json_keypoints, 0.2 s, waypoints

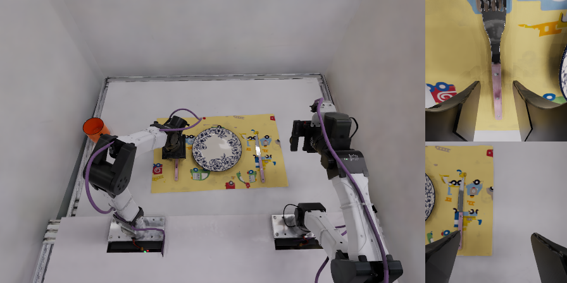R 246 -301 241, 78 1 -62, 1 -100 0, 90. L 283 172 27, 28 1 -96, 2 -100 -1, 42. Camera -159 16 960, 49 0 -87, -2 -100 -1
{"right": {"points": [152.0, -301.8, 315.4, 245.6, -245.9, 240.8, 246.6, -356.2, 241.0]}, "left": {"points": [249.8, 171.1, 142.5, 284.1, 141.4, 27.2, 282.6, 203.5, 27.5]}}

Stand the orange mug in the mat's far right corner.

{"right": {"points": [151.9, -301.8, 315.3, 245.6, -245.8, 240.8, 246.6, -356.3, 241.0]}, "left": {"points": [251.2, 185.5, 200.7, 292.1, 155.2, 87.7, 290.7, 217.7, 87.7]}}
